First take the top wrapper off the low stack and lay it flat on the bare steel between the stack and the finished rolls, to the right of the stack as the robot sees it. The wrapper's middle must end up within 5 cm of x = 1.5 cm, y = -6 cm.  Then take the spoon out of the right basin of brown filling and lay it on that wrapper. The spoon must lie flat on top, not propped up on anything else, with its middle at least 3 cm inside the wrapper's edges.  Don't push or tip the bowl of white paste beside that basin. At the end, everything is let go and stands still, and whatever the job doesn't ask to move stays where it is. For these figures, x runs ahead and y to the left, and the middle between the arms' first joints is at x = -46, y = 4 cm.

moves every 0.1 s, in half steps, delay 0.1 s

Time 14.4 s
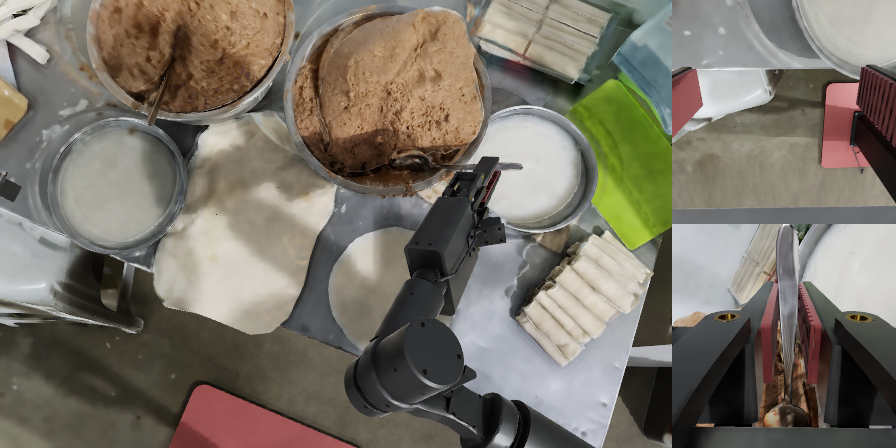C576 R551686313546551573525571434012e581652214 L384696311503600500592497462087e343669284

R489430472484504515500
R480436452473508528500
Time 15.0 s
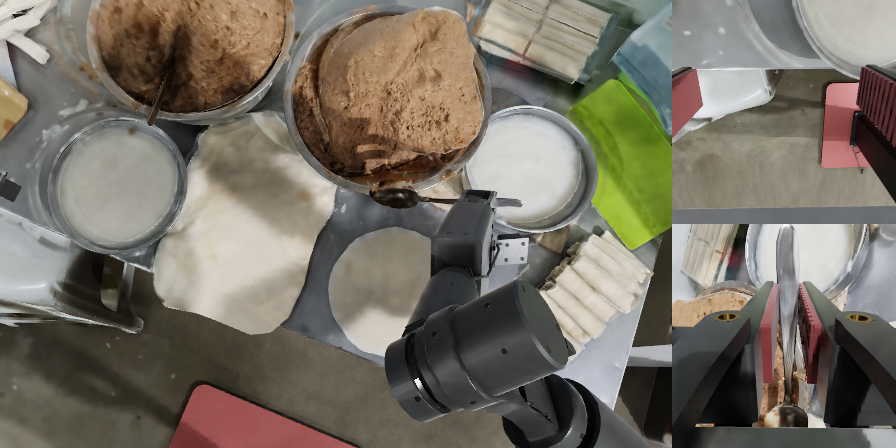C576 R544678292529584547499549413012e577646220 L384696311503600500592497462087e343669284

R463570409457512539500
R468588422461510537500
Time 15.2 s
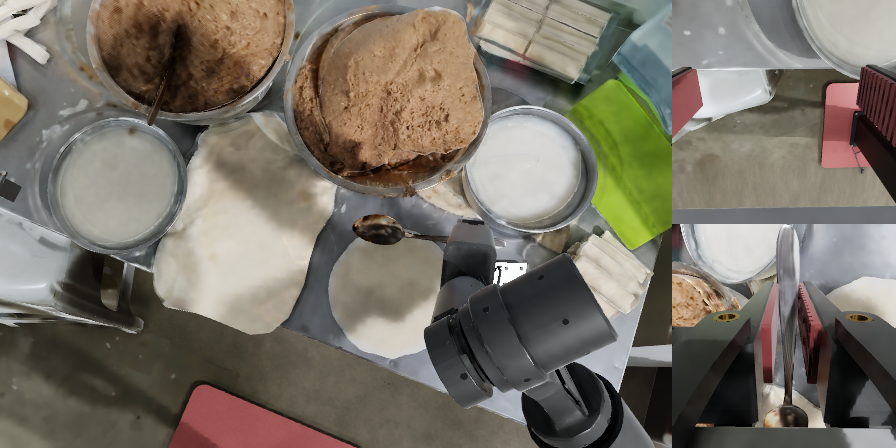C576 R540685283518593532489534407012e575650218 L384696311503600500592497462087e343669284

R477608444468508532500
R484624461472508527500
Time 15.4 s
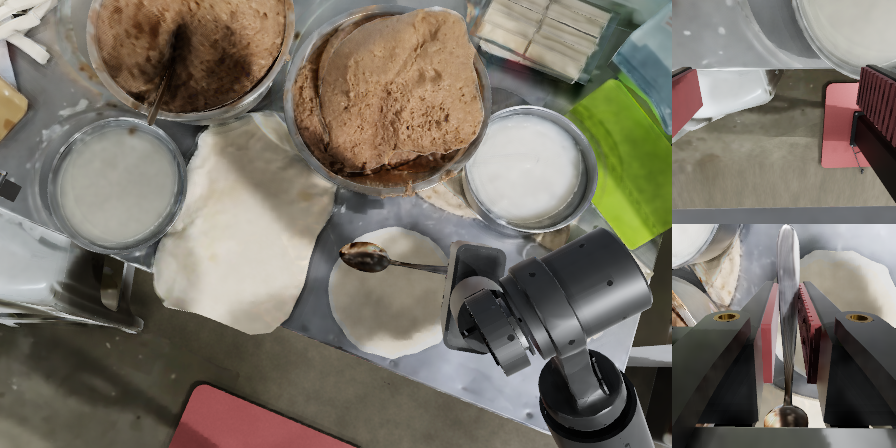C576 R537696276507598520483521404012e575656215 L384696311503600500592497462087e343669284

R491628473474506521500
R494626481478506520500
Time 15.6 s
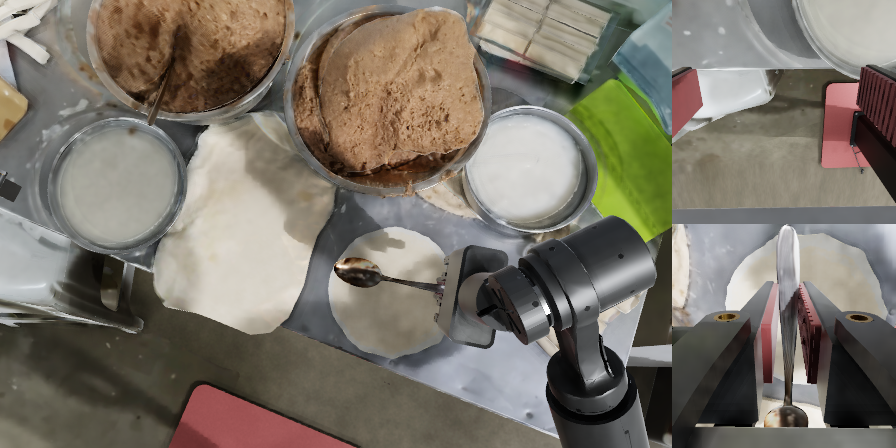C576 R536709274499599510480510403012e576661210 L384696311503600500592497462087e343669284

R495602487484506515500e488542464
R498580490489504511500e485532474
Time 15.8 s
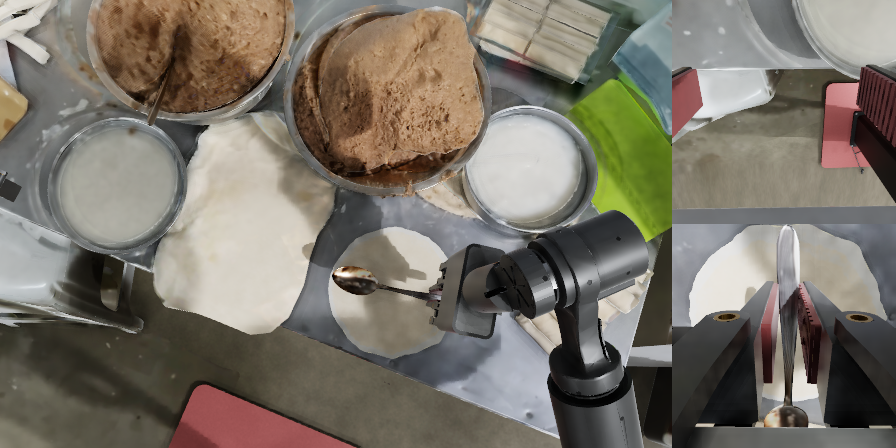C576 R536721272494600504477502403012e575666206 L384696311503600500592497462087e343669284

R496558495494502507500
R498544496
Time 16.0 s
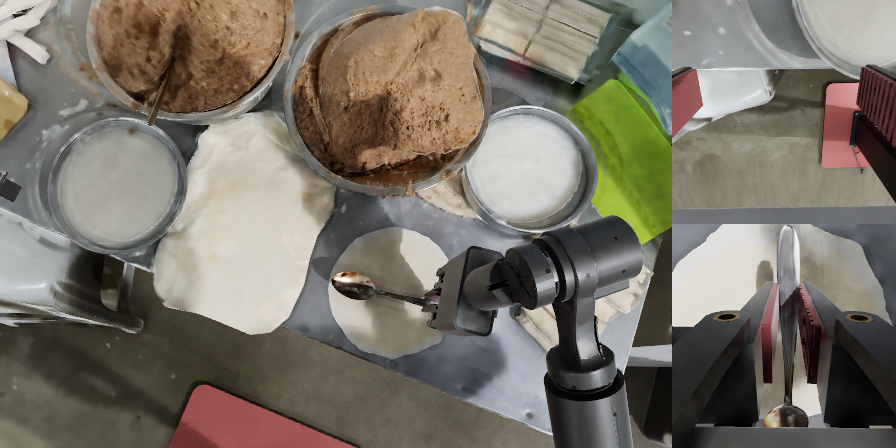C576 R535727272491600502476500403012e574668204 L384696311503600500592497462087e343669284

R499530498
R499522498
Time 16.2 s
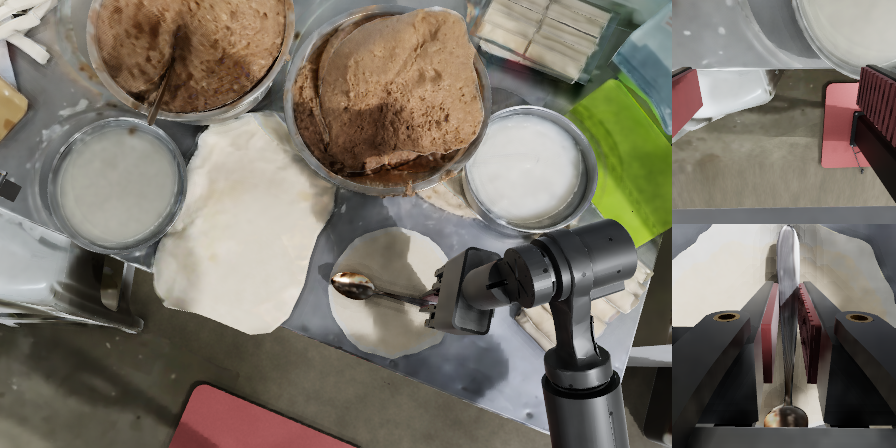C576 R535730272490600502476500403012e574669203 L384696311503600500592497462087e343669284

R502510499
hold
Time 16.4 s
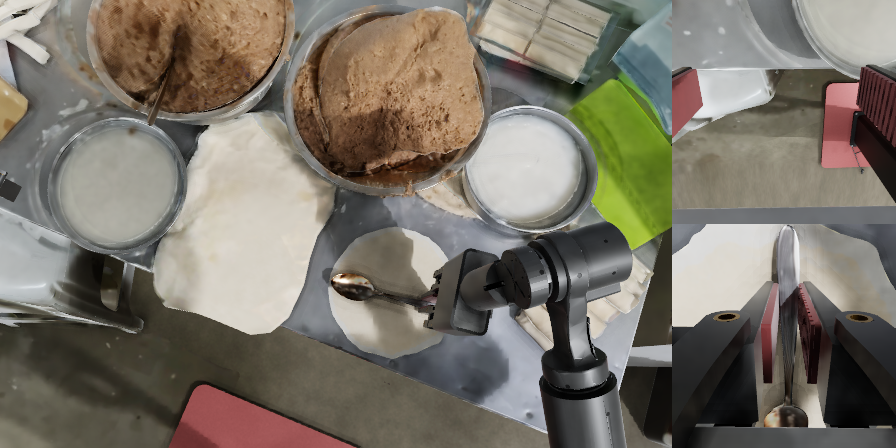C576 R535731272490600502476500403012e574669203 L384696311503600500592497462087e343669284

hold
hold
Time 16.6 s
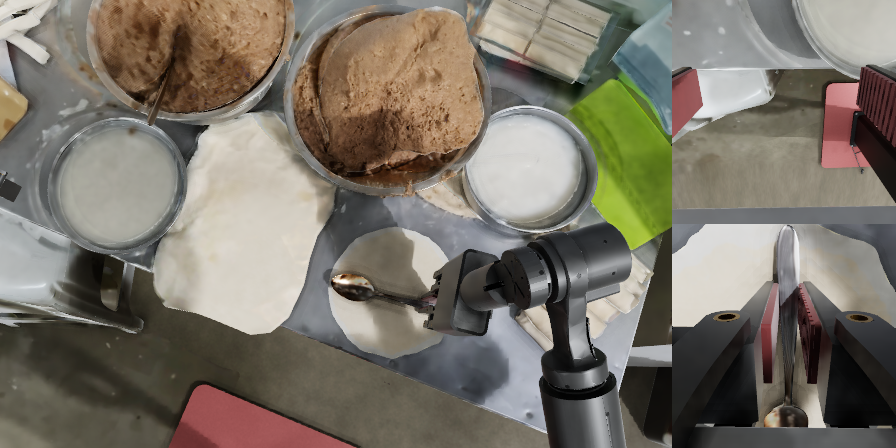C576 R535731272490600502476500403012e574670202 L384696311503600500592497462087e343669284

R500500500500500500514
R500498500500500500505
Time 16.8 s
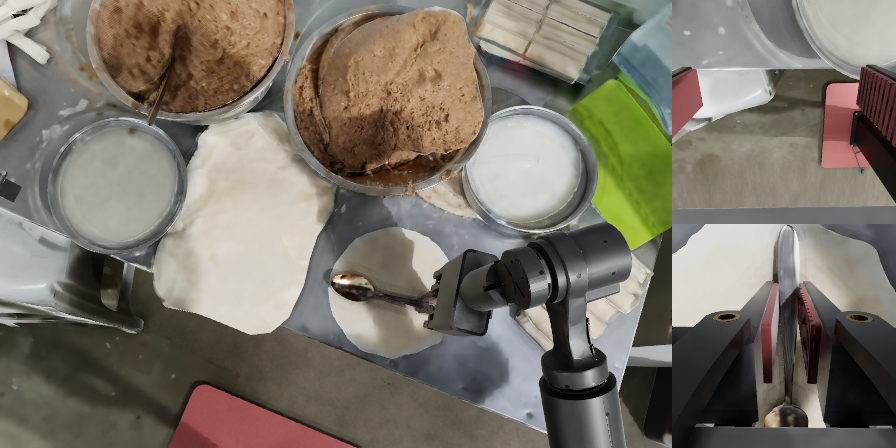C576 R535731272490600502476500403013e574670202 L384696311503600500592497462087e343669284

R500498500500500500505
hold
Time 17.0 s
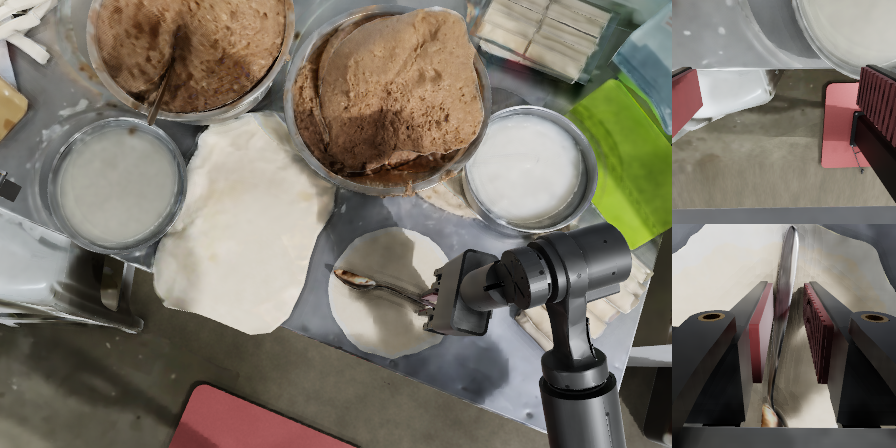C576 R535731272490600502476500403019e574670202 L384696311503600500592497462087e343669284

R500498500500500500505
R500498500500500500505
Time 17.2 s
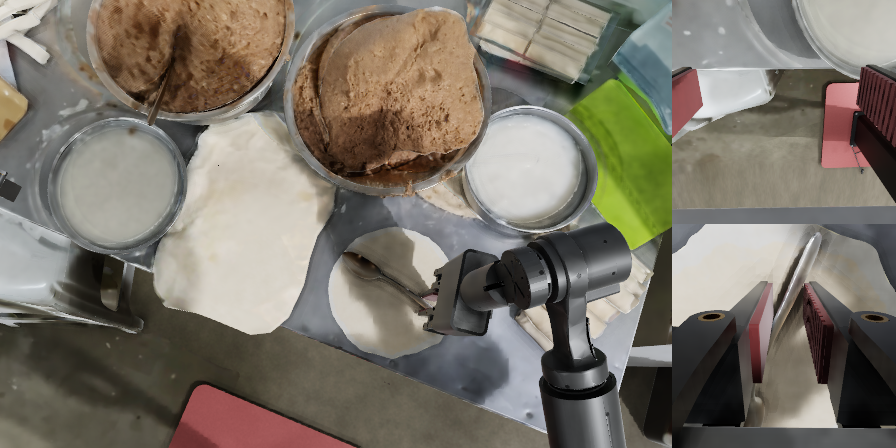C576 R535731272490600502476500403019e574670202 L384696311503600500592497462087e343669284

R500498500500500500508
R500496500500500500506
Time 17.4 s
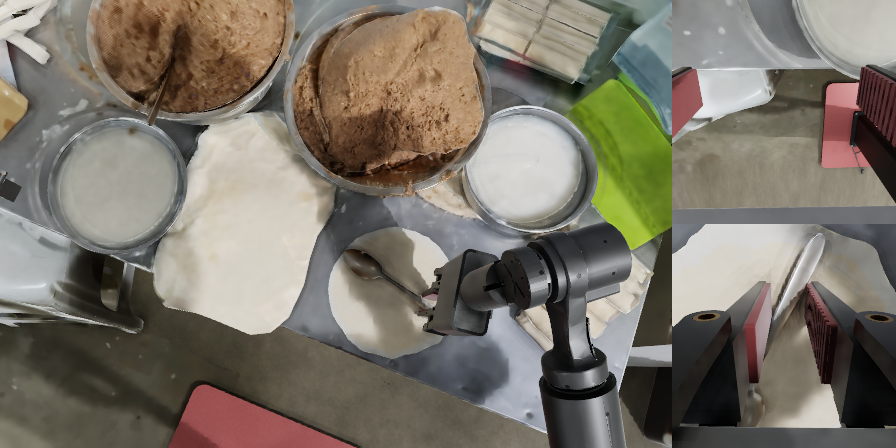C576 R535731272490600502476500403023e574670202 L384696311503600500592497462087e343669284

R500474500500500500512
R500454500500500500510
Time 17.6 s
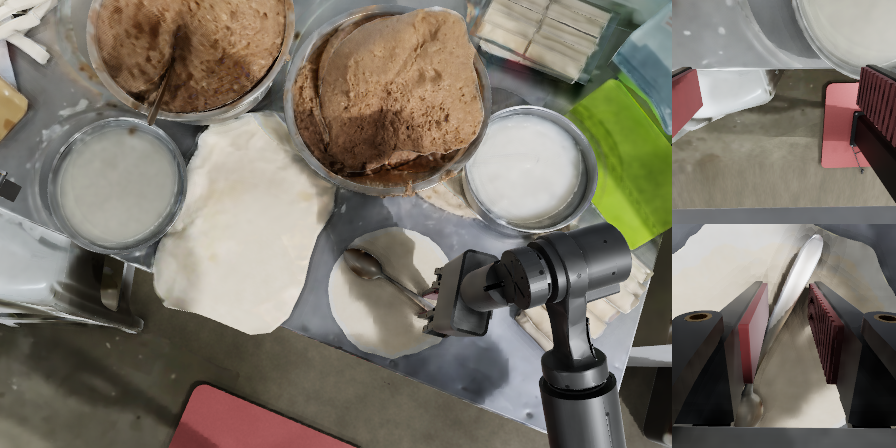C576 R535730271491600501477499403027e574669203 L384696311503600500592497462087e343669284

R506428500500500500519
R514412497500500500515
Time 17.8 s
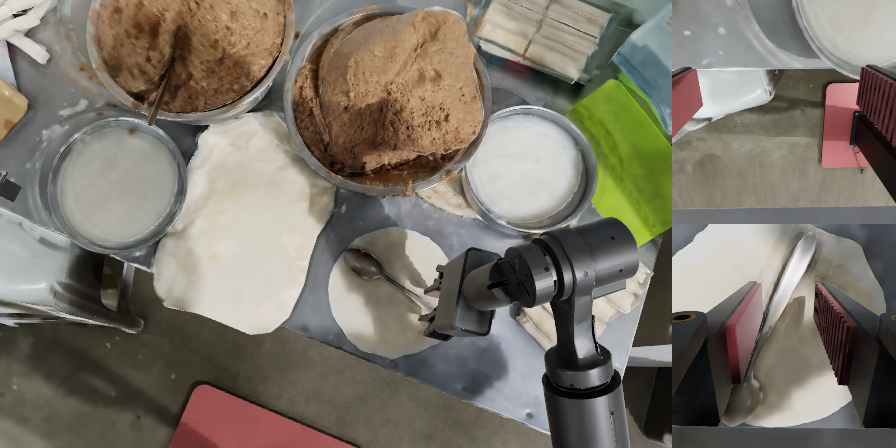C576 R535723271491600501477498403036e574667205 L384696311503600500592497462087e343669284

R534414488500500500519
R550424480500500500511
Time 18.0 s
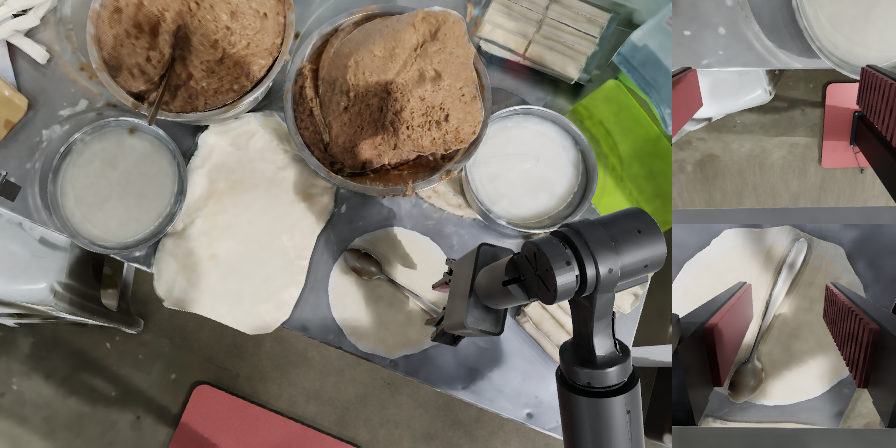C576 R538713270490600501477499403048e576664207 L384696311503600500592497462087e343669284

R549440482502502499512
R542454485502500499507
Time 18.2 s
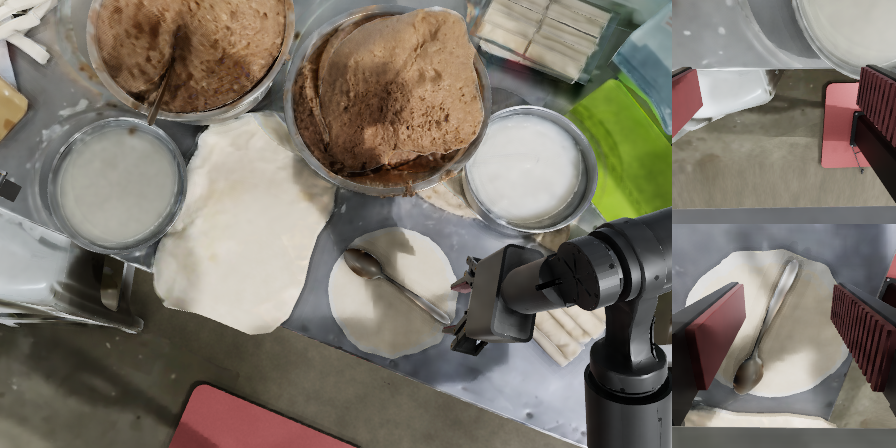C576 R543707268490600501476499403054e579662208 L384696311503600500592497462087e343669284

R523476493500500500506
R506494500e496502500
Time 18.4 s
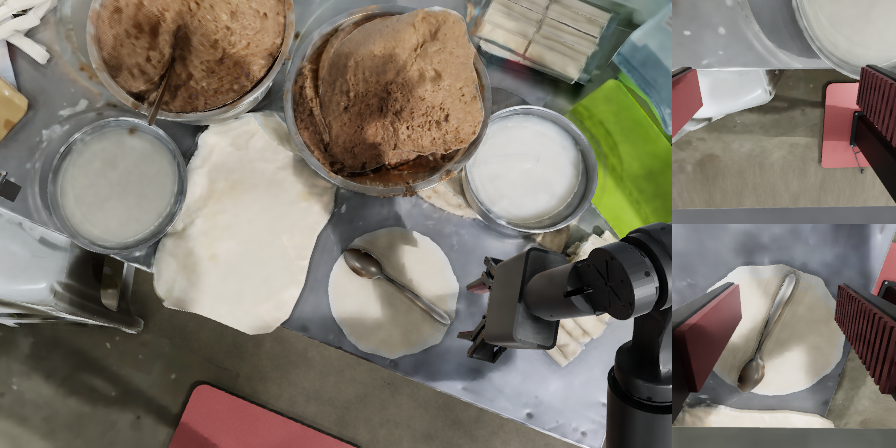C576 R547704267491600502476499403058e581661208 L384696311503600500592497462087e343669284

Re491504499
hold
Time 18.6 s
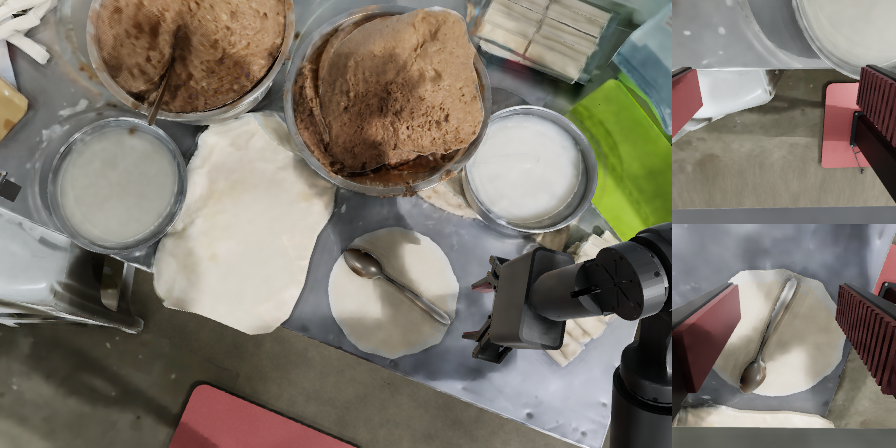C576 R546704267491600502476499403058e581661208 L384696311503600500592497462087e343669284

hold
hold
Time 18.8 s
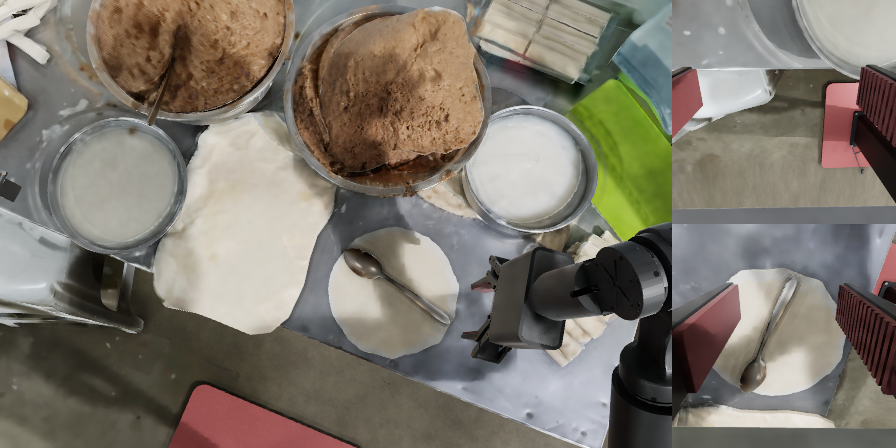C576 R546704267491600502476499403058e581662208 L384696311503600500592497462087e343669284

hold
hold
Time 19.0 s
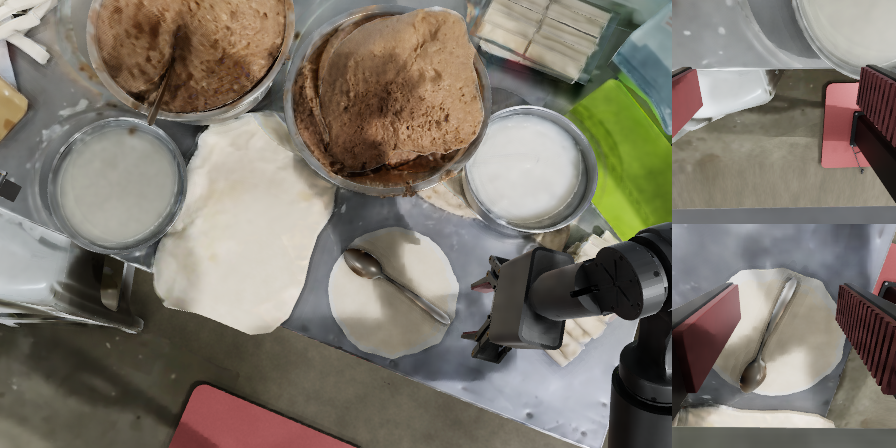C576 R546704267491600501476499403058e581662208 L384696311503600500592497462087e343669284

hold
hold
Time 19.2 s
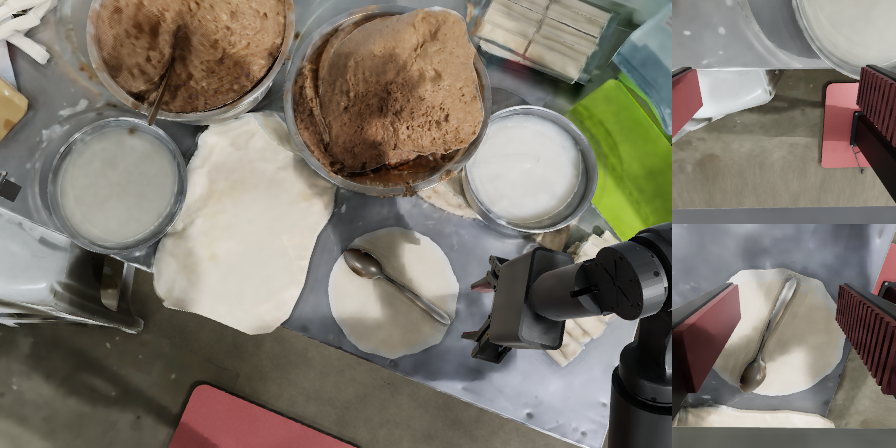C576 R546704267491600501476499403058e581662208 L384696311503600500592497462087e343669284

hold
hold
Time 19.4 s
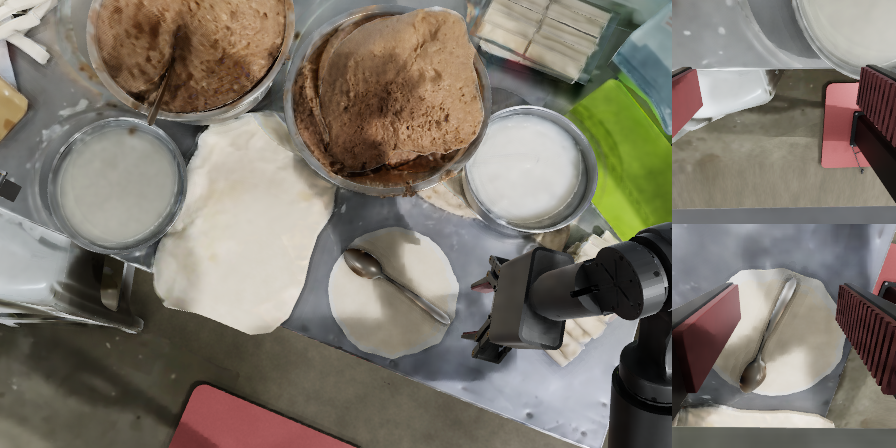C576 R546704267491600501476499403058e581662208 L384696311503600500592497462087e343669284

hold
hold
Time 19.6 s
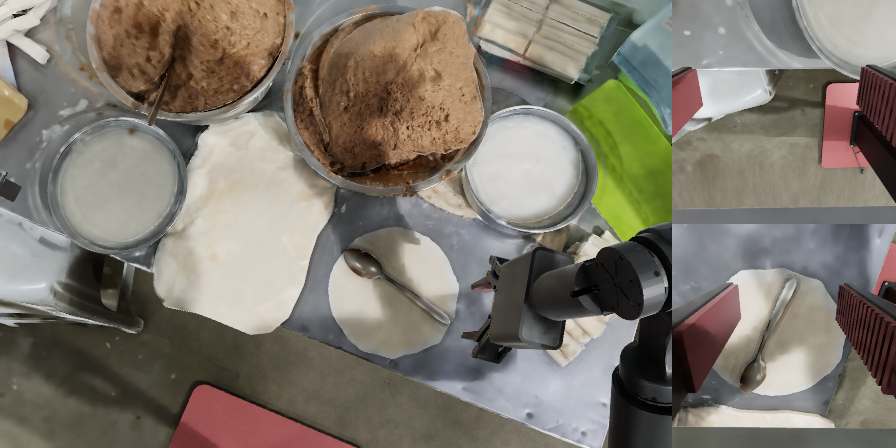C576 R546704267491600501476499403058e581662208 L384696311503600500592497462087e343669284

hold
hold
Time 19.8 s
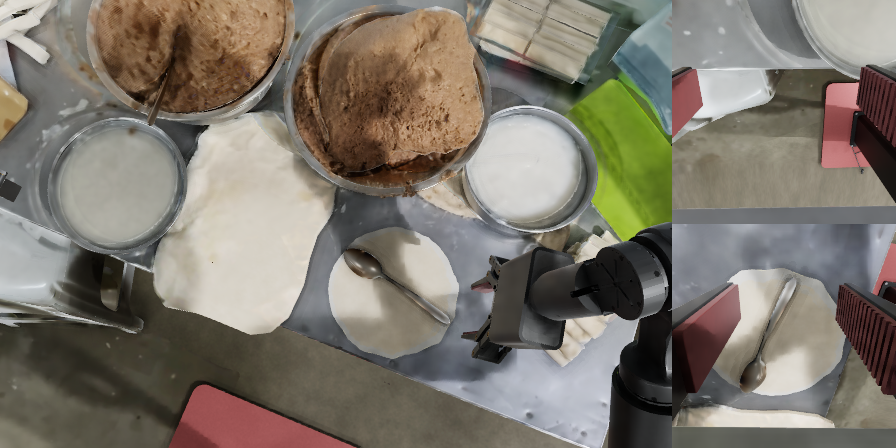C576 R546704267491600501476499403058e581662208 L384696311503600500592497462087e343669284

done
